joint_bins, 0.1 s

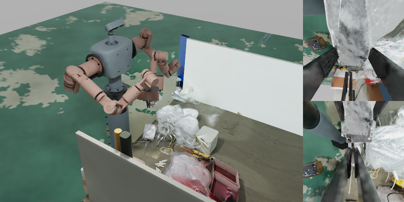R joints -24 88 46 -86 72 115 -46, 353 -64 226, -14 29 -95, 90 43 0, 5. L joints 17 101 126 92 -57 -127 -12, 326 18 213, 14 -28 -95, 89 45 0, 60. Camera 1207 -1304 1294, -46 69 -56, 83 56 0

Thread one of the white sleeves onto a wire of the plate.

128 128 128 127 128 128 128 2 128 128 127 128 128 128 127 63
